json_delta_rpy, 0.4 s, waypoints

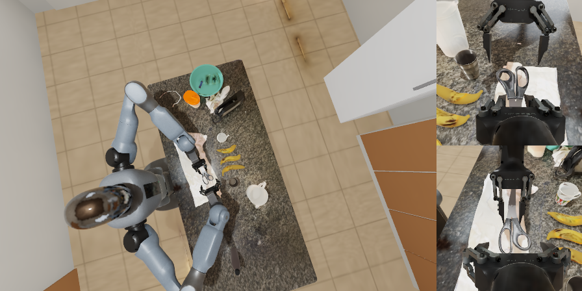R 383 -63 179, -9 55 -83, 99 15 0, 99. L 369 -1 152, 10 -64 -76, -98 -18 3, 37. Camera 476 8 1329, 3 12 -99, 96 -29 0

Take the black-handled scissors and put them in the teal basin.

{"right": {"position": {"x": 2.3, "y": -2.5, "z": 1.4}, "rotation": {"roll": -0.2, "pitch": -0.1, "yaw": -0.3}, "grip": 0.97}, "left": {"position": {"x": 102.5, "y": 47.0, "z": 7.5}, "rotation": {"roll": 0.0, "pitch": -3.3, "yaw": 16.8}, "grip": 0.00}}
